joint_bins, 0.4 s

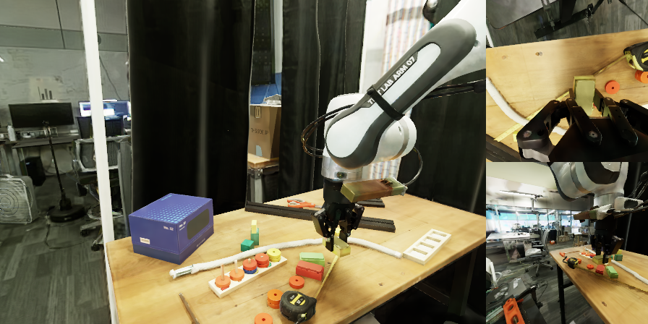R joints 3 -10 -15 -149 -1 140 9, 421 -84 95, -1 2 -100, 35 94 1, 32. Camera 129 478 448, 72 -66 -24, -68 -73 -3

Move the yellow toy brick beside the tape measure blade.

120 126 114 119 123 136 87 0
